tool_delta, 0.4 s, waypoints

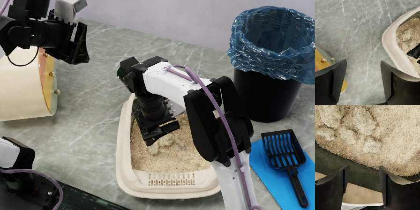R -38 825 672, 17 97 18, 31 12 -94, 56. L -217 627 783, 49 59 64, 80 -1 -60, 60. Camera 903, -1 73 69, 100 2 0

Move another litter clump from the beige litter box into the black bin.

R496514554498503499501 L500500500500500500499
